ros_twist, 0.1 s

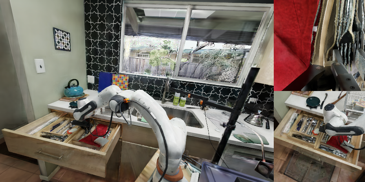R 731 83 -166, -2 -8 -100, 87 49 -6, 24. Camera -86 472 529, 57 -77 -29, -78 -61 10

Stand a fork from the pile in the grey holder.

twist: {linear: {x: 0.006, y: -0.009, z: 0.002}, angular: {x: 0.00, y: 0.00, z: 0.00}}
gripper: {position: 0.021}
